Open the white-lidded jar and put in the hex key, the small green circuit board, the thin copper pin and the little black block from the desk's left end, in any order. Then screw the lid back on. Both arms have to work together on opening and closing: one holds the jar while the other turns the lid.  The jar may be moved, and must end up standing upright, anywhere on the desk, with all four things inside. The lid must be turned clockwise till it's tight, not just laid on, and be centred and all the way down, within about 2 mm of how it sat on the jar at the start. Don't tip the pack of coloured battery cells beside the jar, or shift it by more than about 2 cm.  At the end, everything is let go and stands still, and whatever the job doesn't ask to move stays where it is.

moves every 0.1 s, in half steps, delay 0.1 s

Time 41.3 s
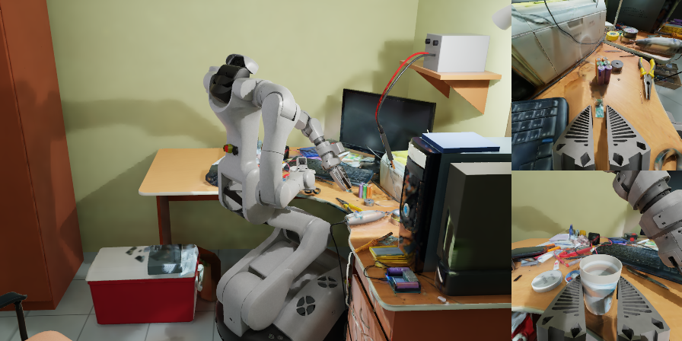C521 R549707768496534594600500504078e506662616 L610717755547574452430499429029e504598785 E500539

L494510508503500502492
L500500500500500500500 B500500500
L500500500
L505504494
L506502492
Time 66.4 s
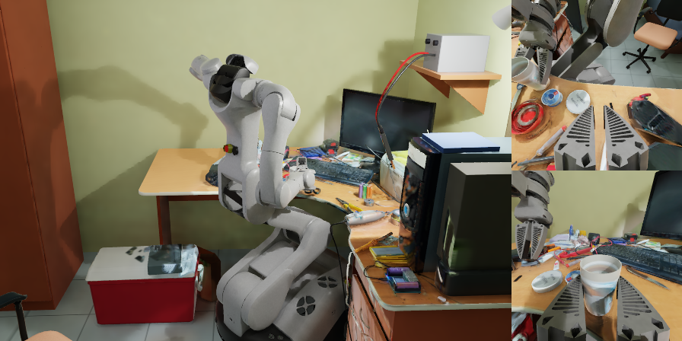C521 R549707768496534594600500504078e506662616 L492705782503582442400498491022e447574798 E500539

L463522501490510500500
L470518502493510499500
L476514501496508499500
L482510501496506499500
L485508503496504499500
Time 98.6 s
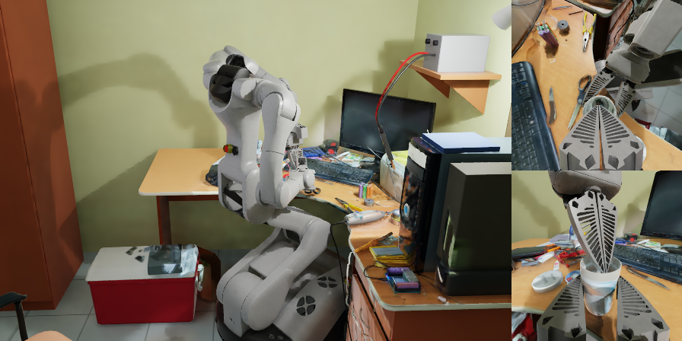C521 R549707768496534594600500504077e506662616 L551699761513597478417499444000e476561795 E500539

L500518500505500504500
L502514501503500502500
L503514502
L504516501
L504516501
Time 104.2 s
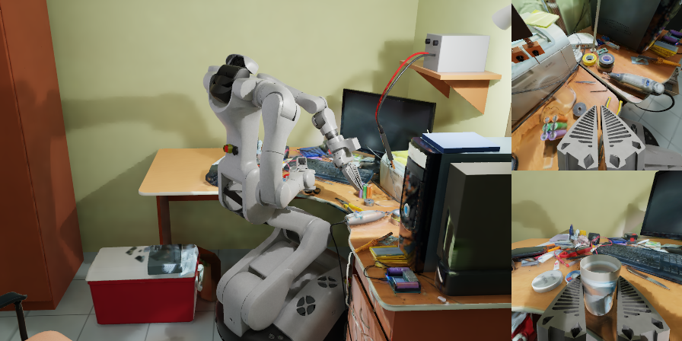C521 R549707768496534594600500504077e506662616 L615700704545580461434500425008e514590777 E500539

L513526464495498496500
L519524467495498496500
L516526464494498498500
L514522470e508534483
L510518475497498498500
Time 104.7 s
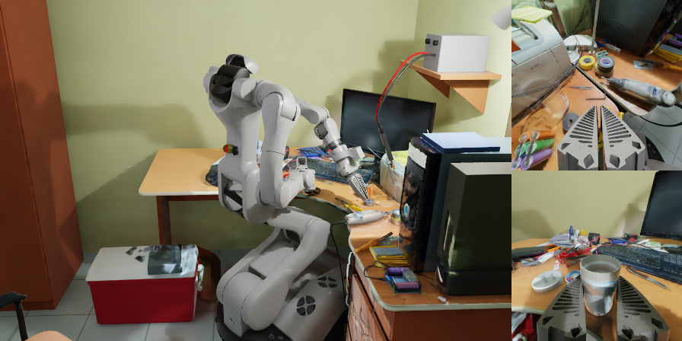C521 R549707768496534594600500504077e506662616 L620705697548578459435500424008e517597773 E500539

L501518480
L502514484
L508508486
L508508486497500498500
L506508487
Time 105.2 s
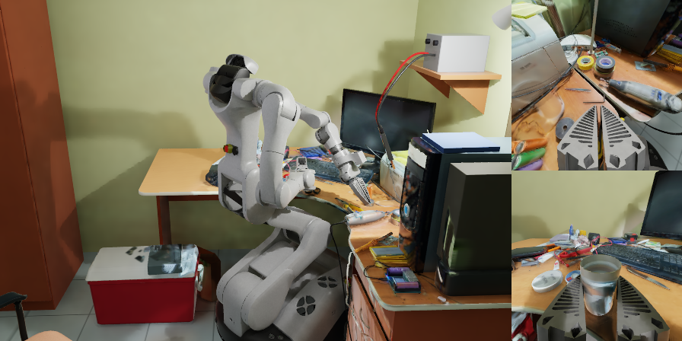C521 R549707768496534594600500504077e506662616 L621708693549577459436500423008e518601770 E500539

L503510487
L503506487
L500502490
L499500494
L501500496
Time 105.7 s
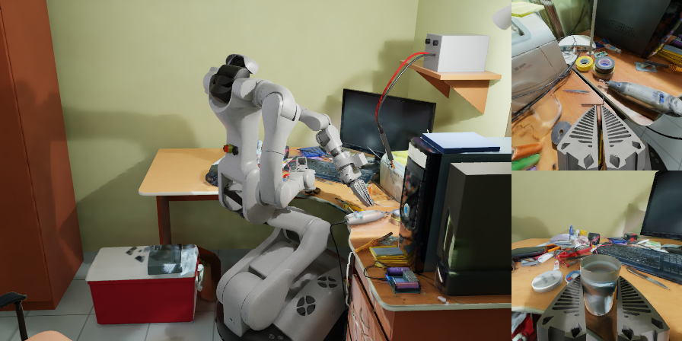C521 R549707768496534594600500504077e506662616 L621710692549577459436500423008e519603768 E500539

hold
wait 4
L511508486498498499509
L521516471498500499509
L525518461500500500505
L525516461
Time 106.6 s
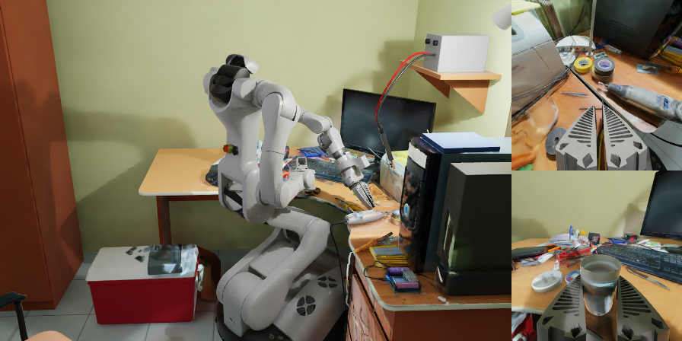C521 R549707768496534594600500504077e506662616 L625712687550576458437499423015e521604764 E500539

L517510472
L512508479
L512510482
L511510483
L505512491
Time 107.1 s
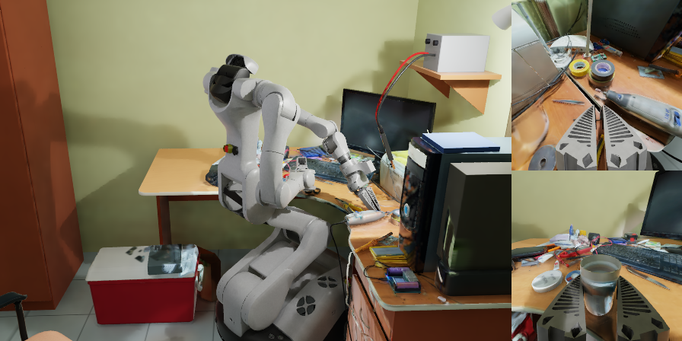C521 R549707768496534594600500504077e506662616 L629715682550576458437499423015e524606758 E500539

L501514496
L500500500
L500500500 B500500500
L503494502
L502492501
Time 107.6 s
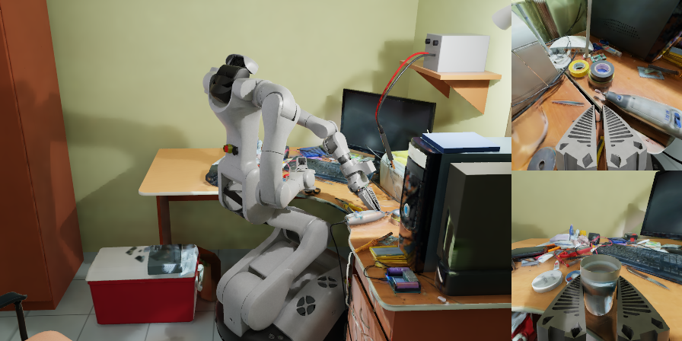C521 R549707768496534594600500504077e506662616 L629714682550576458436499423015e524606757 E500539

L500494500
hold
hold
L501498508
L508496516499502502500
L508500522
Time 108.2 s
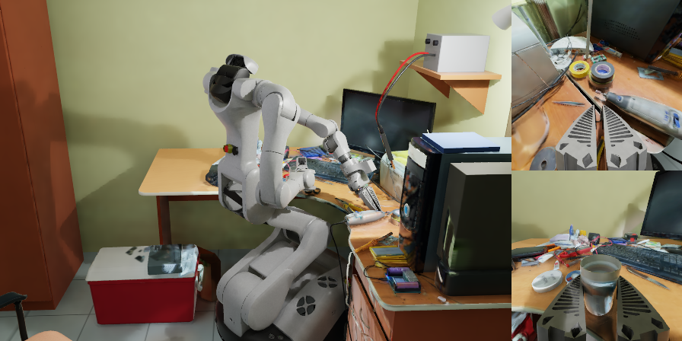C521 R549707768496534594600500504077e506662616 L628713683549576457436498423015e524605757 E500539

L513504528
L509510520
L506512515
L502514507
L499514504
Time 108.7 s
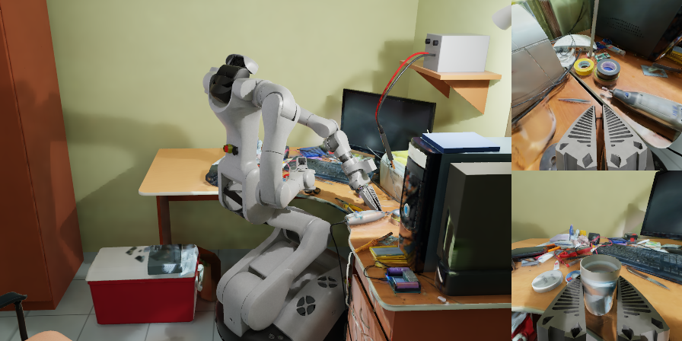C521 R549707768496534594600500504077e506662616 L630715687549576457436498423015e524605758 E500539

L498512503
L496510505
L494506511
L493502509
L493502512
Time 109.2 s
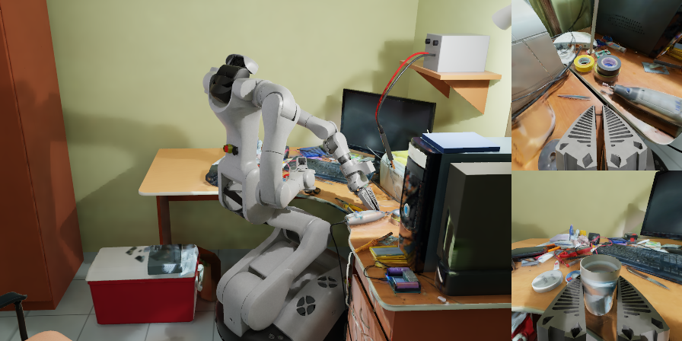C521 R549707768496534594600500504077e506662616 L628717688549576457436498423015e523606759 E500539

L494502518
L493502522
L491502521
L494498518
L495496516
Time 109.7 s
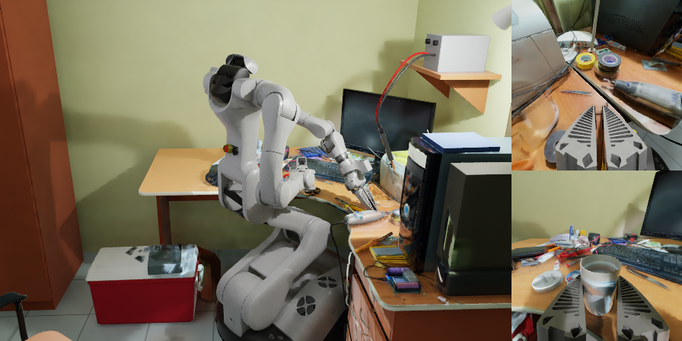C521 R549707768496534594600500504077e506662616 L626716692549576457436498423015e521605763 E500539

L493488509
L488482503
L481484498
L478490498
L481492498
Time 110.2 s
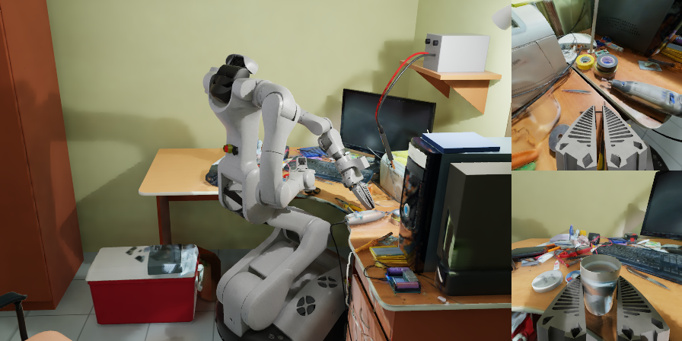C521 R549707768496534594600500504077e506662616 L623713692549576457436499424015e519604767 E500539

L486494499
L490496500e490510513
L490496500e490510513
L483504499
L484500498
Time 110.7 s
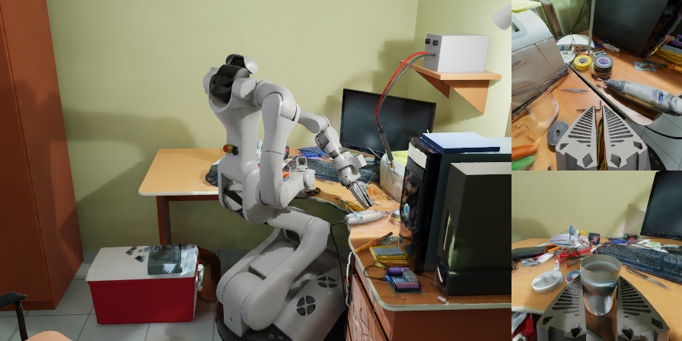C521 R549707768496534594600500504077e506662616 L620711691549576457436499424015e517605769 E500539

L490500500
L494502501
hold
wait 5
L516506487
L530512475500498500500
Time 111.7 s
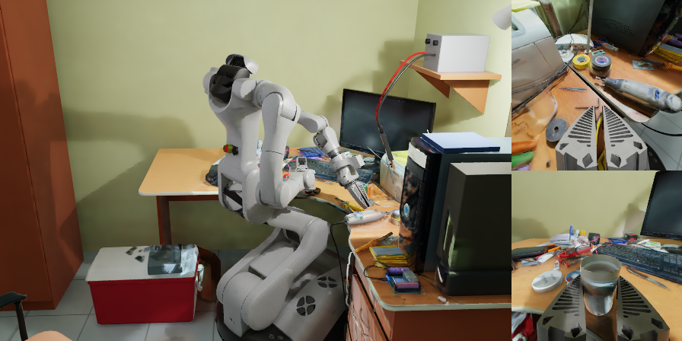C521 R549707768496534594600500504077e506662616 L619712690549576458436499423015e517605769 E500539

L523508477
L521508481
L524508486
L524508483
L516504487
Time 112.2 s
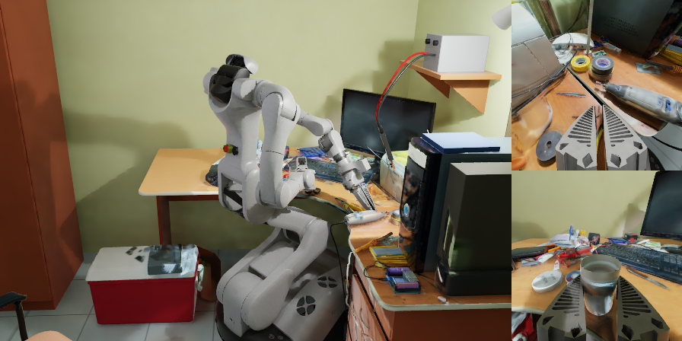C521 R549707768496534594600500504077e506662616 L625714686549576458437498423015e521607763 E500539

L508508493
L507512498
L506512499
L503508500
L499510502
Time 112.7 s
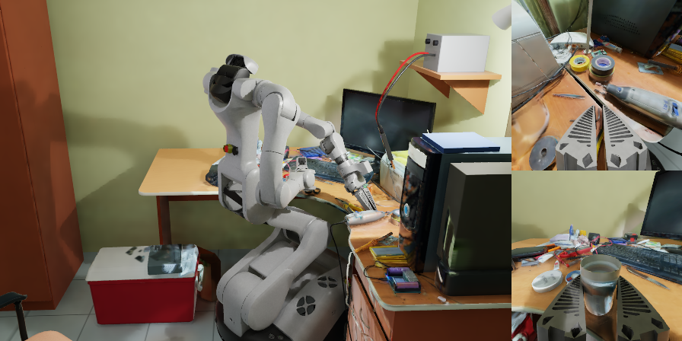C521 R549707768496534594600500504077e506662616 L625716685549576458437498423015e522608761 E500539

L499508504
L498506506
L498504506
L496504505
L498504503
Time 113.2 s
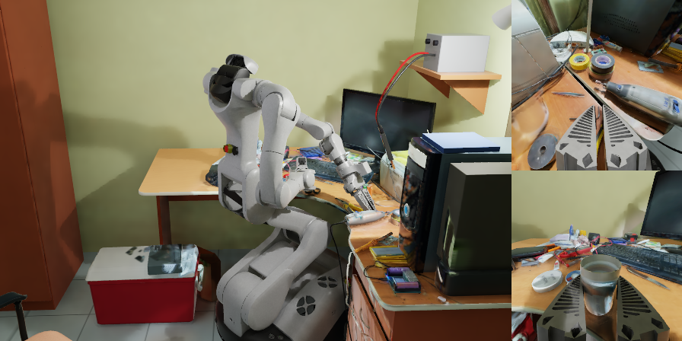C521 R549707768496534594600500504077e506662616 L624717686549576458437498423015e521608761 E500539

L500504503
L500504503
L500504503
L500504503
L500504503
L500504503
L500504503
L500502503501500498495
L500502503501500498495
L499502502500500500495
L499502502500500500495
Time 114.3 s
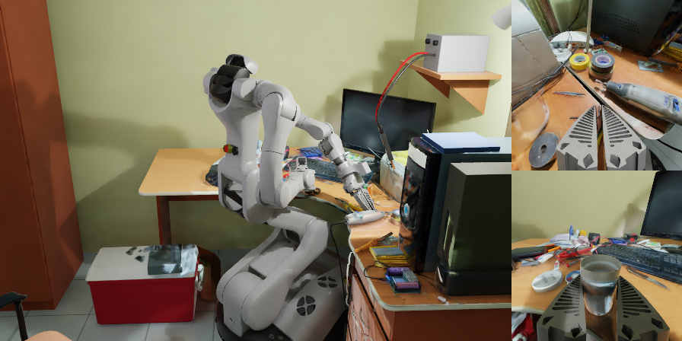C521 R549707768496534594600500504077e506662616 L624717686550576458437499423009e521608762 E500539

L499502502500500500495
hold
L500500503
hold
L500500503
L498502503
L495484506
L493468509
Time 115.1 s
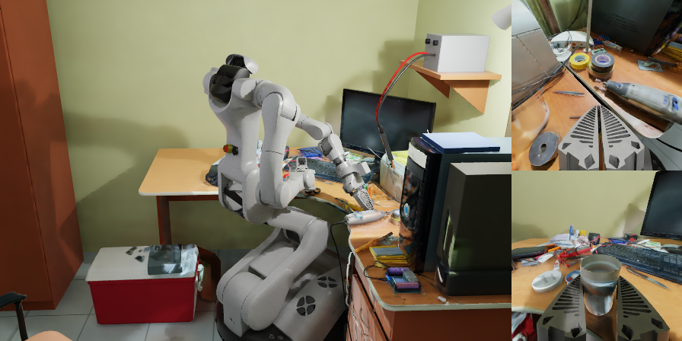C521 R549707768496534594600500504077e506662616 L623717687550576458437499423003e520608764 E500539

L488450516
L480444522
L481456523
L487468520
L494480511
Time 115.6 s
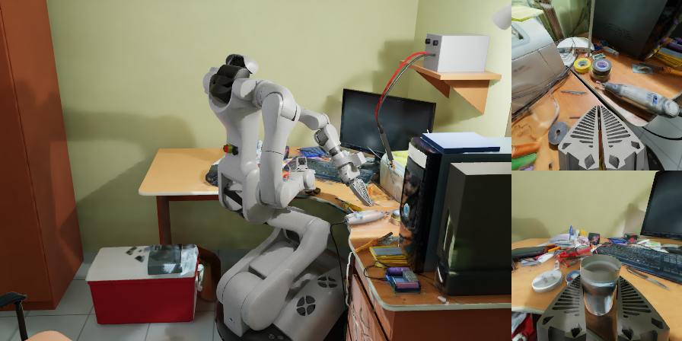C521 R549707768496534594600500504077e506662616 L619707691550576458437499423003e517604771 E500539

L500490503
L501494498
L500494497
L500496497
L501496498
L501496498
hold
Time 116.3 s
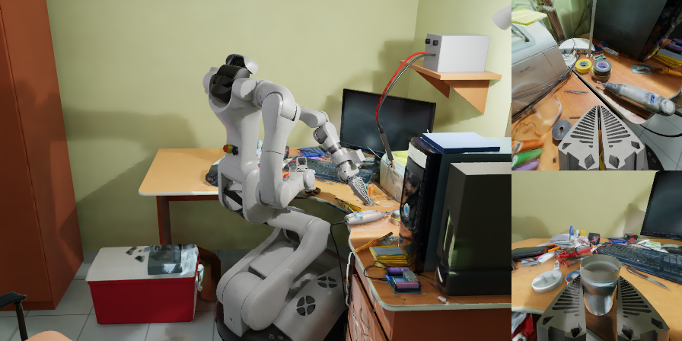C521 R549707768496534594600500504077e506662616 L619705691550576458437499423003e515603773 E500539

hold
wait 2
L486494517496496502500
L474486536489494504500
L469488552486494504500
L470486550485494503500
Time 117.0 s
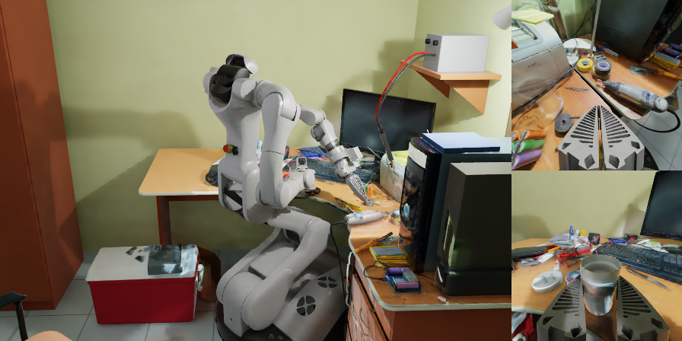C521 R549707768496534594600500504077e506662616 L614703697549575455439493421003e510602778 E500539

L471482549485492503500
L470484548483492505500
L470484548483492505500
L470484548486492504500
L470484548486494504500e444508532
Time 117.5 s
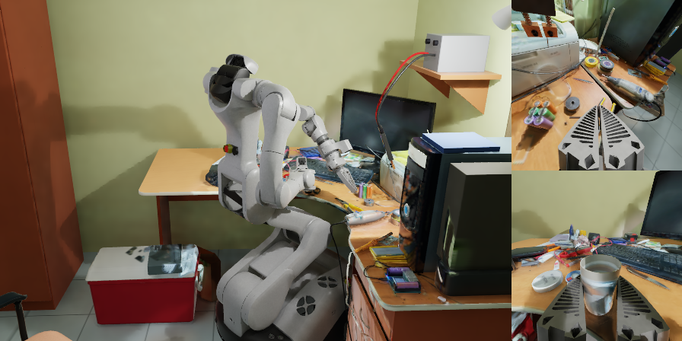C521 R549707768496534594600500504077e506662616 L606699708549570448444480420003e497601788 E500539

L470484548485494503500e442510528
L460498550485492506500
L464490548486492504500
L470484548485492503500
L470484548485494503500
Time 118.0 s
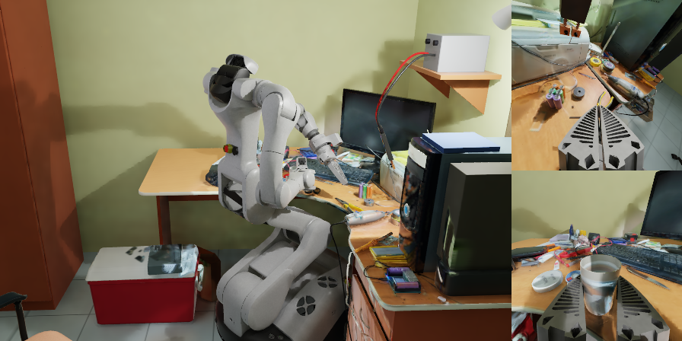C521 R549707768496534594600500504077e506662616 L598694719549565442449467420003e484601794 E500539

L470484548486492504500
L470482548486492504500
L468482544485494503500
L468480544485492503500
L468480546486492504500
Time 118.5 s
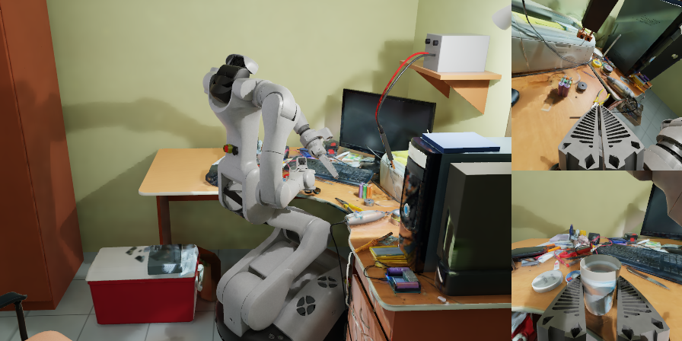C521 R549707768496534594600500504077e506662616 L589689730550559436455455423003e473598798 E500539

L467480545486492504500
L465478544485492503500e452500505
L464478543486492504500e452500503
L453492540487492507500
L456488539485494506500
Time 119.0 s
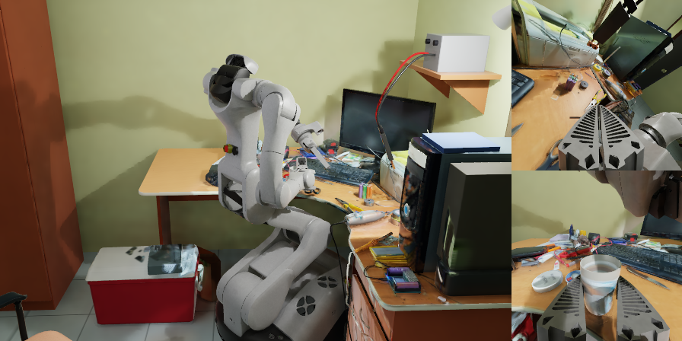C521 R549707768496534594600500504077e506662616 L580683740552552432461444427003e462596799 E500539

L459482539485494506500
L461482543485492506500
L458484540485492506500
L456488539485492506500
L455492538485492506500
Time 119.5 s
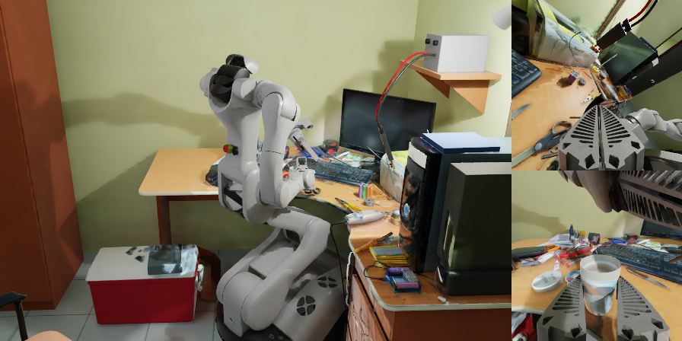C521 R549707768496534594600500504077e506662616 L570677748553544428467432434003e453594799 E500539

L450494537485492506500
L447500535487492507500
L447502535487492507500
L448506533485492506500
L450508531485492506500
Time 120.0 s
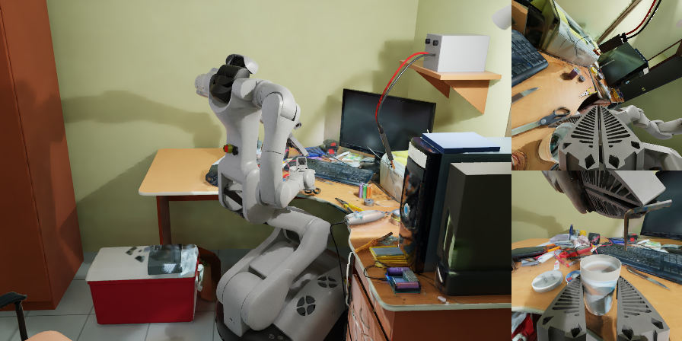C521 R549707768496534594600500504077e506662616 L557675755556537426474423442003e446592798 E500539

L460516527489492504500
L473520524492494504500
L485534516496496502500
L494544511
L496534505
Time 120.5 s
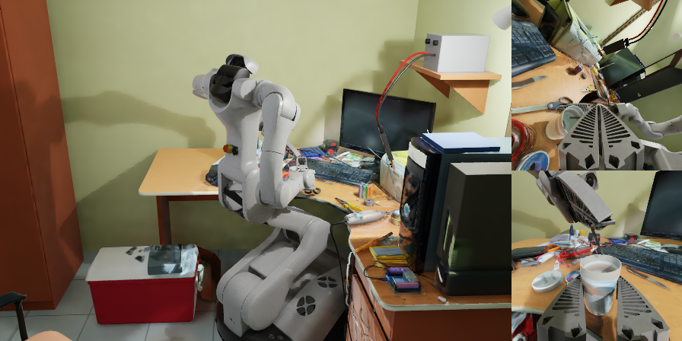C521 R549707768496534594600500504077e506662616 L551680760558533426478419446002e444594797 E500539

L499530502e507524498
L499532502e507526498
L491538495
L496528499
L499522502
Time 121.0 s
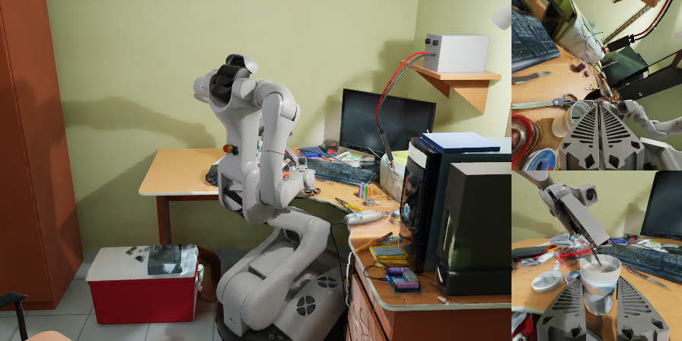C521 R549707768496534594600500504077e506662616 L551685760558533426478418446002e446598797 E500539

L497518500
L497518500
L499520502
L499520502
L497516500
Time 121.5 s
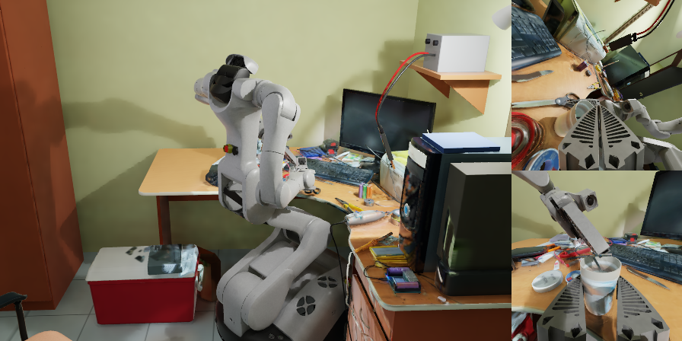C521 R549707768496534594600500504077e506662616 L551688760558533426478418446002e447600797 E500539

L497512500
L496508502
L496508502
L498508503
L498508503
L500504500
